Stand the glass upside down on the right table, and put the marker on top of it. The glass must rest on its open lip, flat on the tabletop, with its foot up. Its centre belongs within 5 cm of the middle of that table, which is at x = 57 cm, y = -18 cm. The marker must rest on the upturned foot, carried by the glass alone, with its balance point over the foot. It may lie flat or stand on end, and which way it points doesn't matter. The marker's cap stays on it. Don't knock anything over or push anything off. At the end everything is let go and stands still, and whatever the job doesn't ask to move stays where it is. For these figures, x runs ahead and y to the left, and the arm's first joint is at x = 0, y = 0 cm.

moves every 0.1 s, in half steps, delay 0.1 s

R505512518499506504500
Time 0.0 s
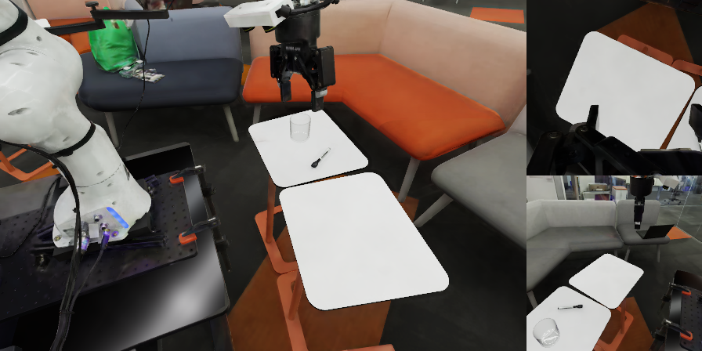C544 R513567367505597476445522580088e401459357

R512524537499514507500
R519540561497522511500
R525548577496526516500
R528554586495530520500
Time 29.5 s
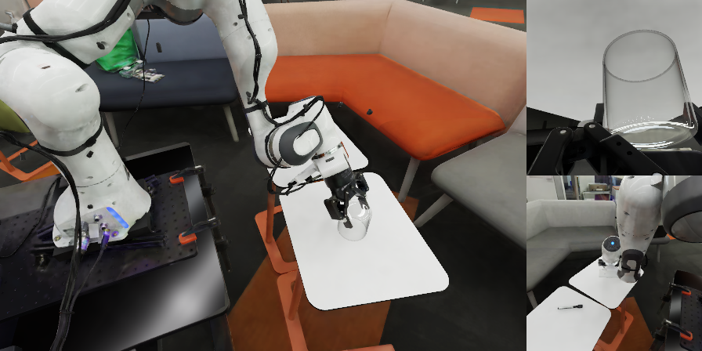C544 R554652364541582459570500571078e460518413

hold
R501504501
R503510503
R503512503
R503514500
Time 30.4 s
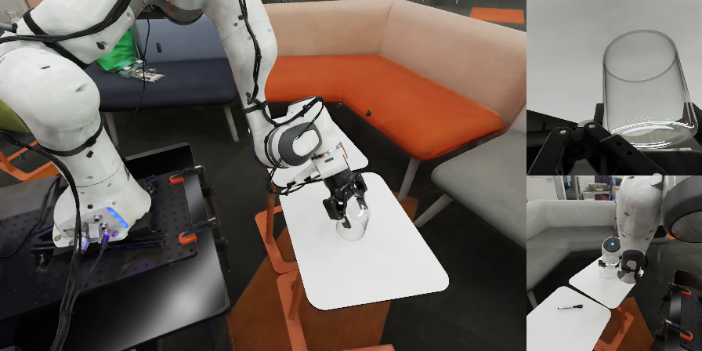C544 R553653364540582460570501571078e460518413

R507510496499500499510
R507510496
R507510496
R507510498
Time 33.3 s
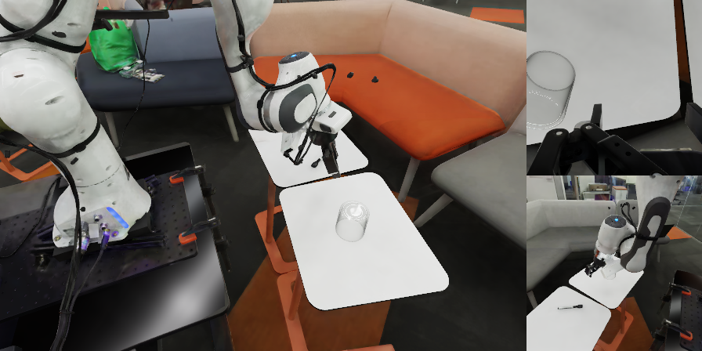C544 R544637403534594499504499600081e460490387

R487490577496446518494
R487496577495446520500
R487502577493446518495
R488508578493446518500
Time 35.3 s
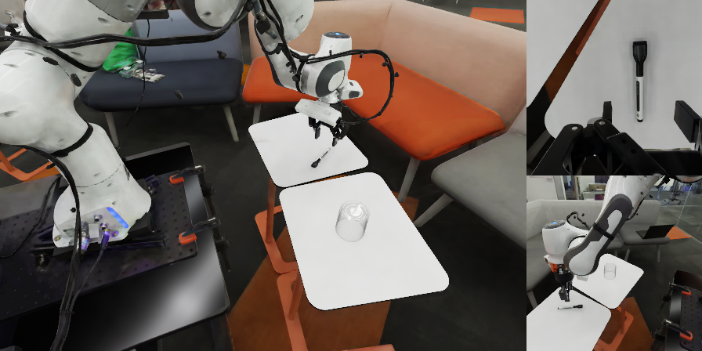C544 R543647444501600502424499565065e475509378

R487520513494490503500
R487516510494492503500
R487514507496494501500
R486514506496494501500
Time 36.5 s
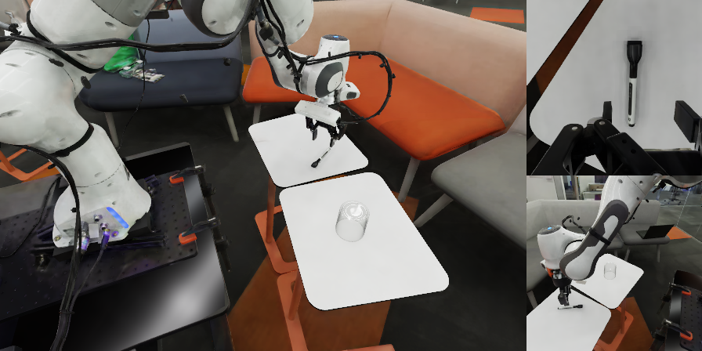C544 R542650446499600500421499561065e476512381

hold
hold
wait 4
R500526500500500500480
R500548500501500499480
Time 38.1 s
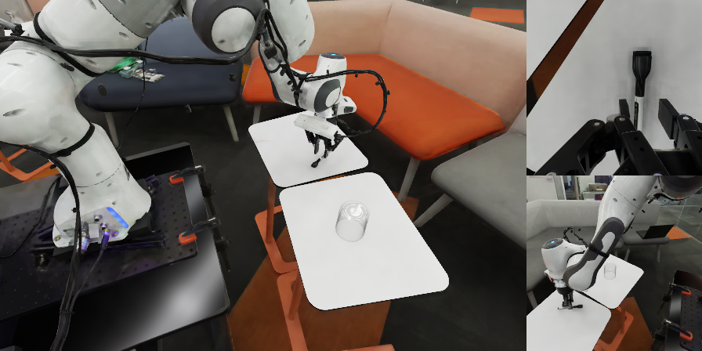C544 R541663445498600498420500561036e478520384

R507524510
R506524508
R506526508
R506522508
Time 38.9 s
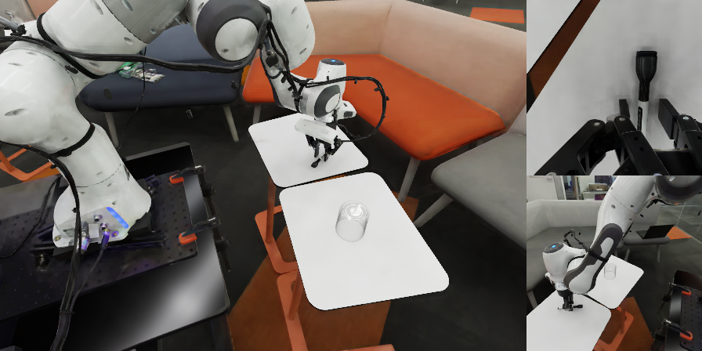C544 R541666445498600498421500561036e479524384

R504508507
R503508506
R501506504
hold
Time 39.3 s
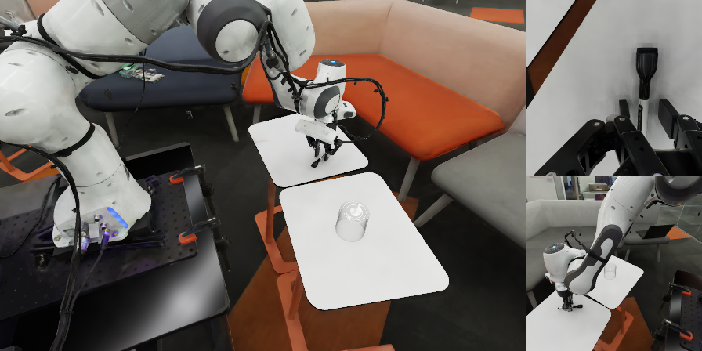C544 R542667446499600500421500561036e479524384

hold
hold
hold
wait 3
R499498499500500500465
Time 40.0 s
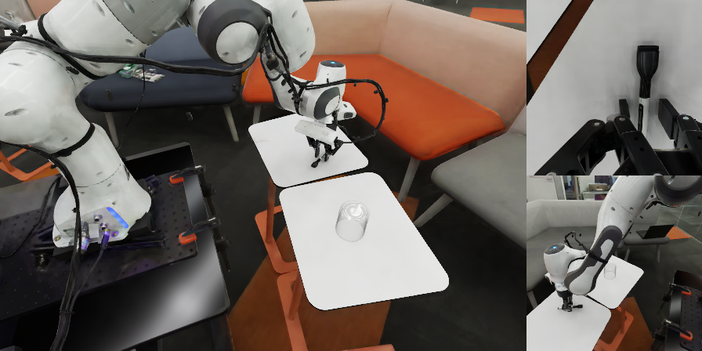C544 R542667446500600500421500561036e479525384

R499498499500500500465
R499498499500500500467
R499498499500500500477
R497498500500500500486
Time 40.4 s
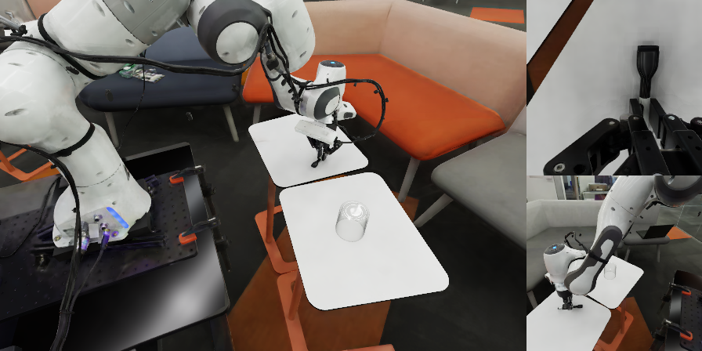C544 R542667446500600500421500561012e479525384

R497498500500500500491
R497498500500500500491
R497498500500500500491
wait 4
R498478493
R500456489
R501418470
R501384450
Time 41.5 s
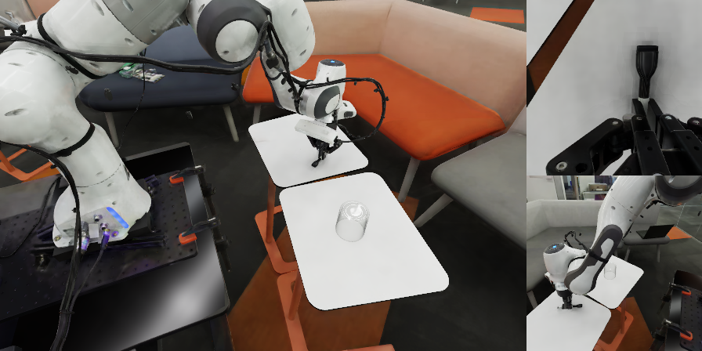C544 R543665446500600500421500561010e478523384

R500370422
R496366401
R490390390497498506491
R483412391499496507491
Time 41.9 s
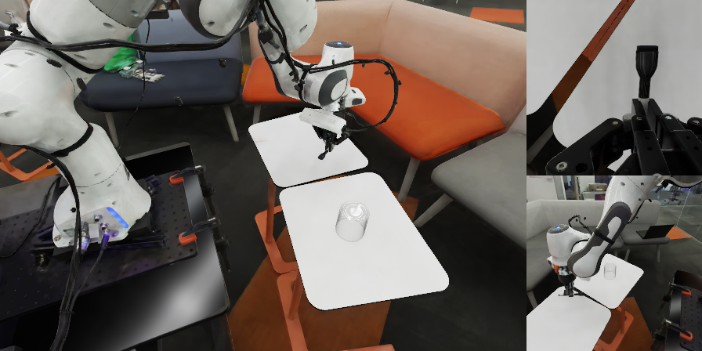C544 R547648435503600501422502562010e476509376

R480432403497496509491
R480446408500496508491
R485452410500496508491
R489456411502496507491
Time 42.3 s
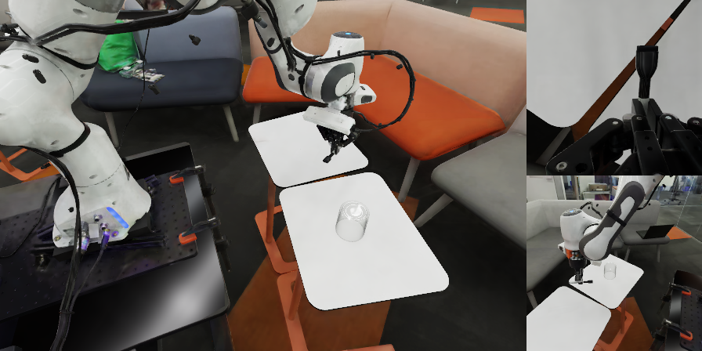C544 R547641422503600499422503562010e473500368

R493460410502498507491
R494464408503498506491
R496468412503496506491
R497472411503496506491
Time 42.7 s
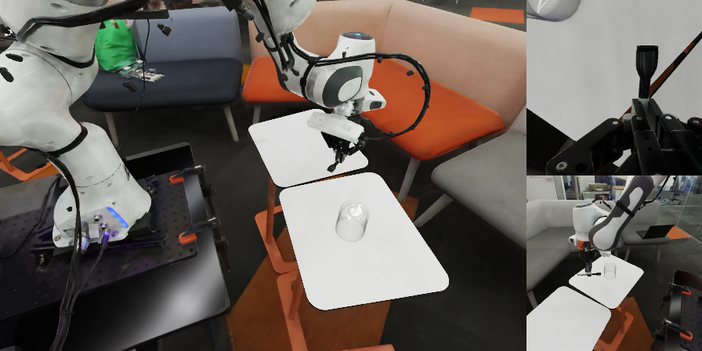C544 R548637405501600499422502562010e470495361

R499476412504496504491
R502478415503496503491
R502482415
R504486415
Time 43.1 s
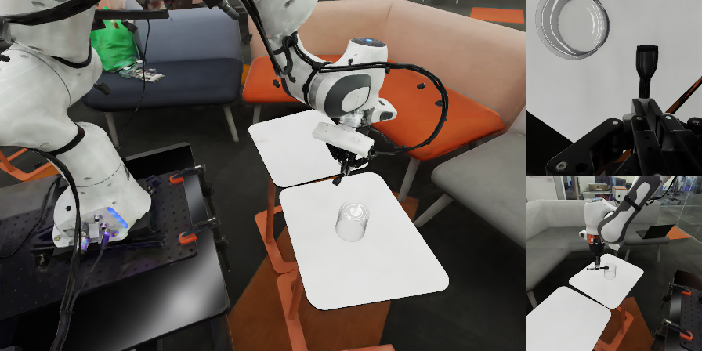C544 R549636392501600498422502562010e469493355

R506490416504496501491
R506500419504498501491
R507508429
R508512440506496500491
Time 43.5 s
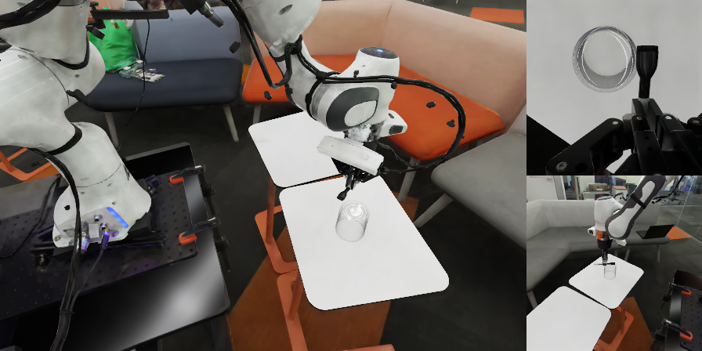C544 R550636379500600498422501562010e468493349

R508514455506496500491
R509514467506496500491
R510512481506498500491
R510516490506498500491
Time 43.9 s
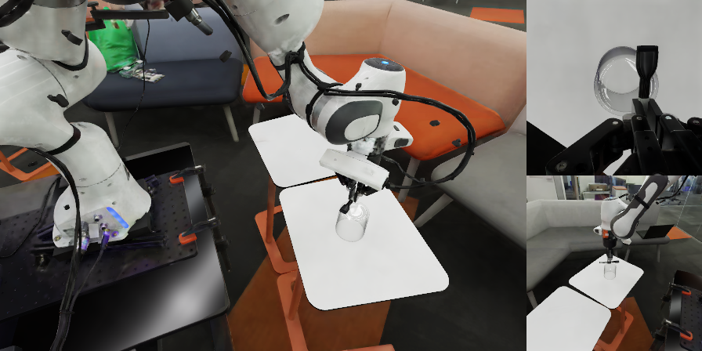C544 R550637371500600498422502562010e467493346

R510520496507496501491
R510522496506496503491
R511524494506496500491
R515522493
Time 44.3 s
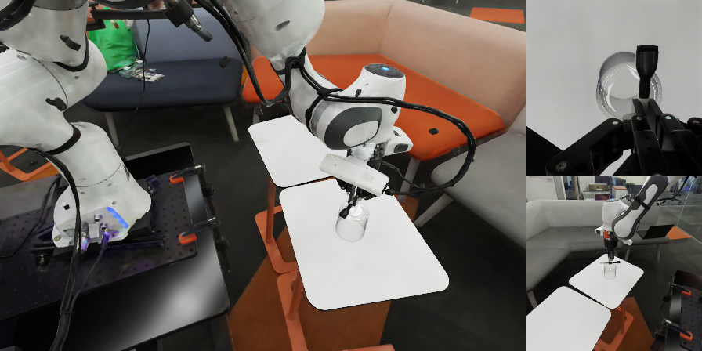C544 R549640369500600498422501562010e468494345

R518522493
R517518494
R518514498
R518510501
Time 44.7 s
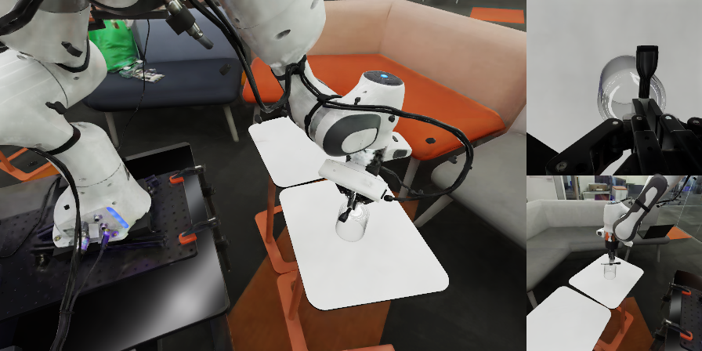C544 R549642368500600498422501562010e469495345

R518506501
R518506501
R518506501
R516506501
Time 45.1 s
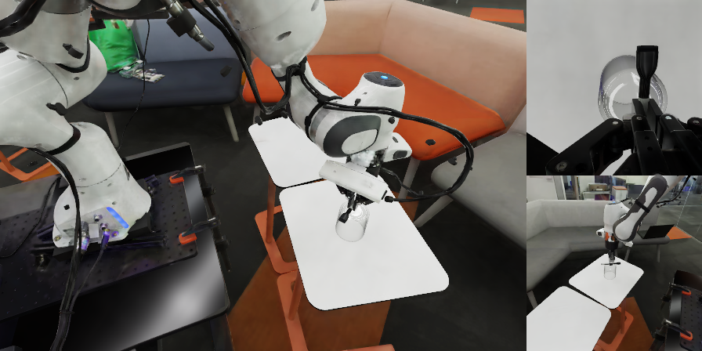C544 R549642368500600499421501561010e469495345

R511506503
R507504501
hold
hold
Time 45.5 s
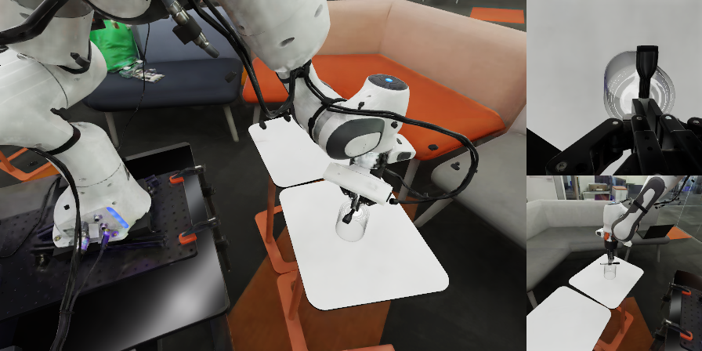C544 R551643368501600500421500561010e470497345

hold
R497498500
R497498500
R497498500
R497498500
R497498500
R497498500
R497498500
R499502499
R501506499
R501510499
R501512499
R499512499
R499512499
R500510500499500501519
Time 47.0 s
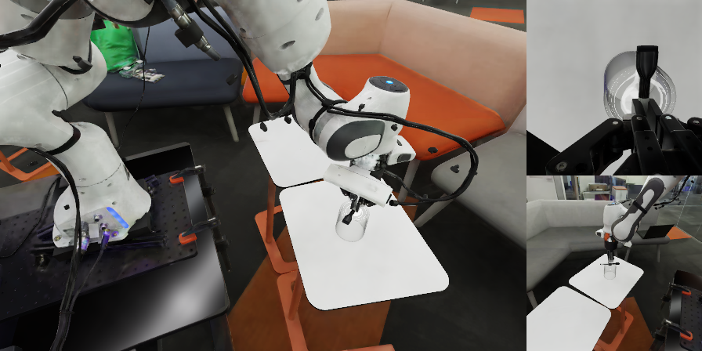C544 R551644368500600500421500561010e470497344

R503508500500500500519
R503506500500500500518
R503506500500500500510
R503506500
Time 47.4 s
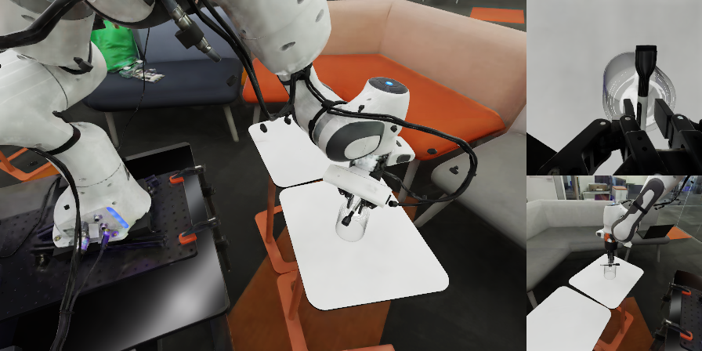C544 R551644368500600500421500561028e470498344

R503506500
R504506499
R506504500
R504502501
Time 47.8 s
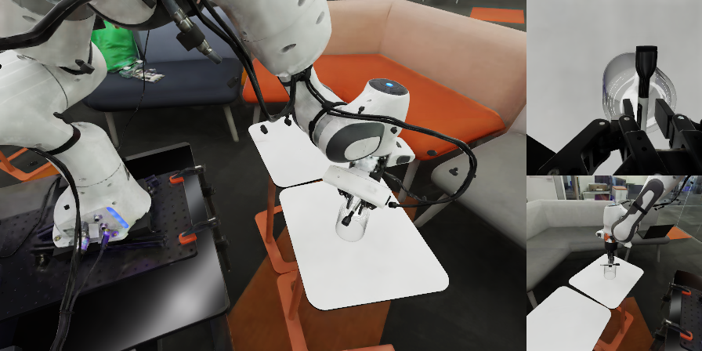C544 R551645368500600501421499561028e471498344

hold
hold
hold
R499480499499500499520
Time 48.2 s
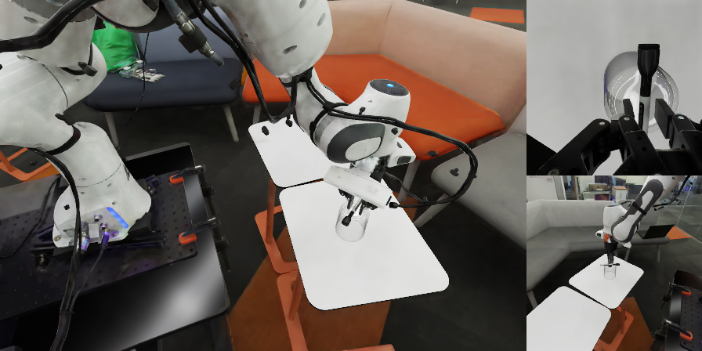C544 R551645368500600501421499561028e471498344

R499462499500500500520
R494424497500500500539
R486386497499500501530
R463354498497500503540
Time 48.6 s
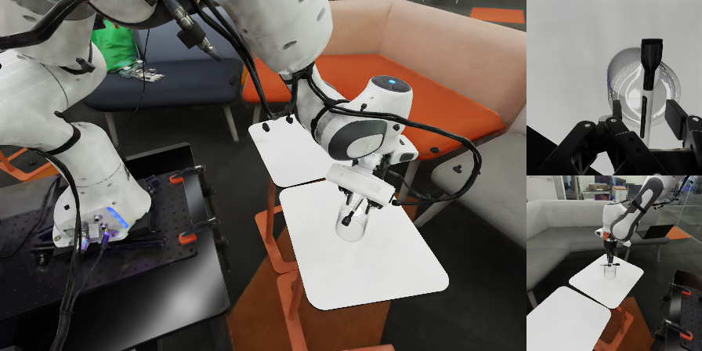C544 R554640368501600501421500561057e468495345

R439338494497500503531
R435376490499500504523
R438420487497500506514
R446462487497500506506
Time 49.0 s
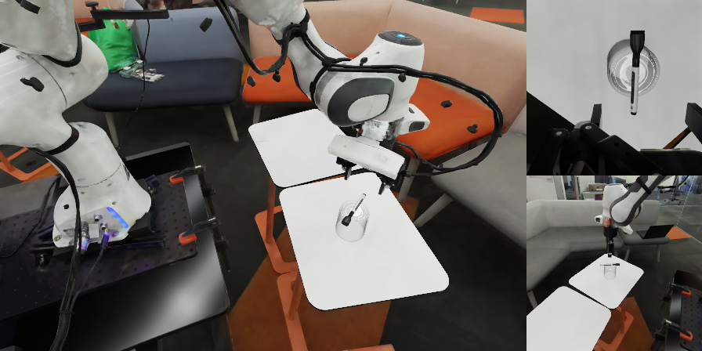C544 R552623369502600501421501561085e461486346

R457486492
R466494495
R473492496
R479488496
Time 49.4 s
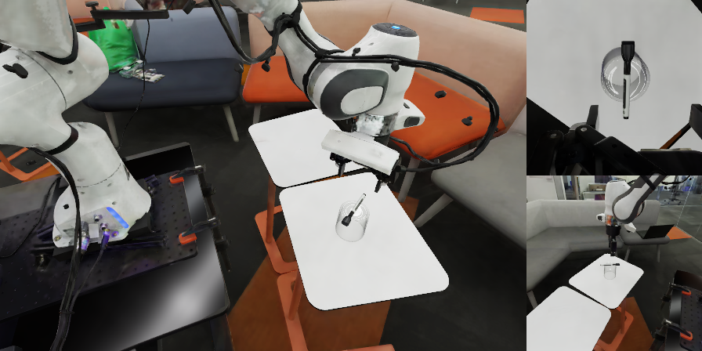C544 R549621368501600500421500561088e458483346

R487486496
R491488497
R497492500
hold
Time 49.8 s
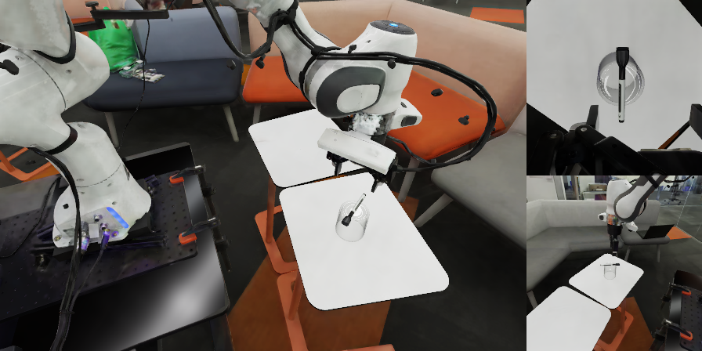C544 R546620367500600500421500561088e457481346

hold
R503504500
R503504500
R503504500
R503504500
R503504500
R503504500
R503504500
R503504500
R503504500
R503504500
R503504500
R503504500
R503502500
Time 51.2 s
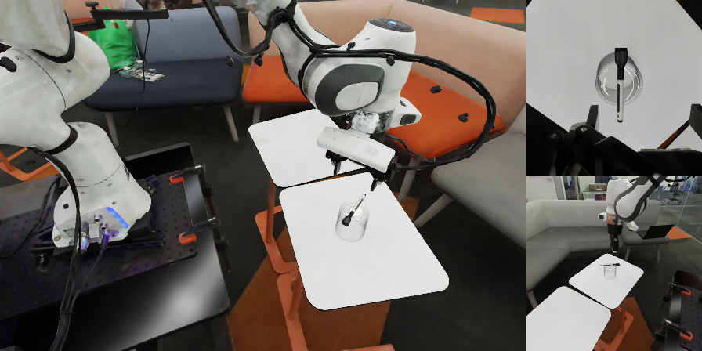C544 R546620367500600500421500561088e456481346

R504502501
R506500500
R506500500
R506500500
hold
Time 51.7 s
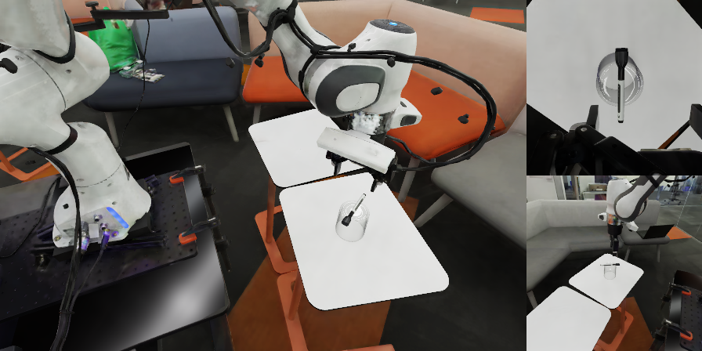C544 R546620367500600500421500561088e456481346

done
